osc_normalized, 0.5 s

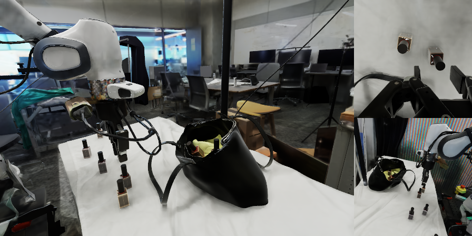R 423 9 130, 0 -3 -100, -1 100 -3, 46. Camera 322 -469 389, 50 80 -32, 84 -55 -5

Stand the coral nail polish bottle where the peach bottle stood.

[0.026, 0.043, -0.069, 0.001, 0.003, 0.001, -0.05]
